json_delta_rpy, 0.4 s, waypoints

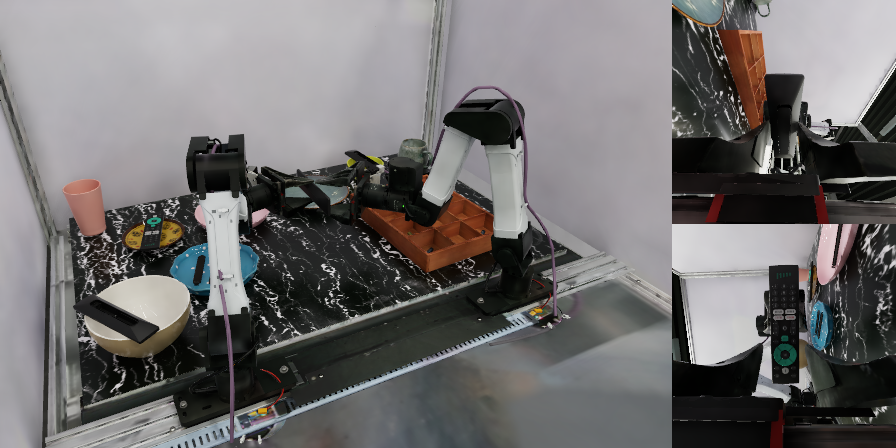R 331 -14 158, 70 72 0, 0 0 -100, 66. L 381 10 156, 22 -98 -1, 1 0 100, 44. Camera -633 421 705, 78 -37 -51, -44 -90 0

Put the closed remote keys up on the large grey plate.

{"right": {"position": {"x": 9.0, "y": 2.9, "z": -0.8}, "rotation": {"roll": -0.1, "pitch": 0.5, "yaw": -1.0}}, "left": {"grip": 0.33}}
